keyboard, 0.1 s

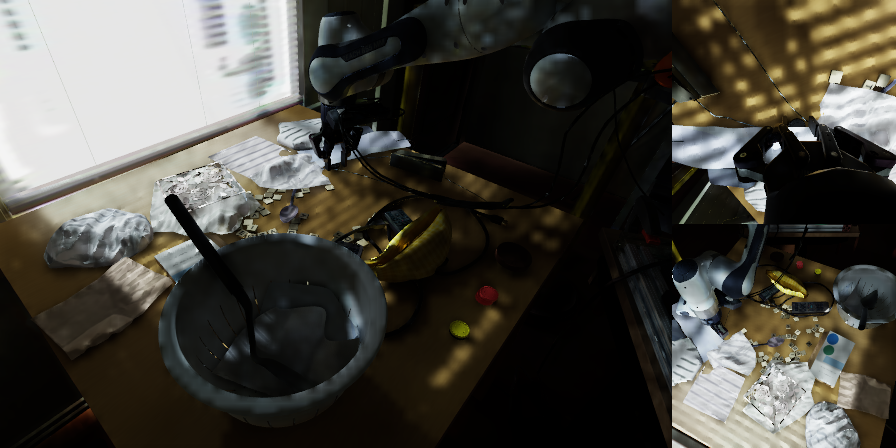R 10 521 874, 0 100 0, -88 0 -47, 43. Camera 534, 1 64 77, 100 -2 0

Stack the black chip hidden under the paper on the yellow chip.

> x1
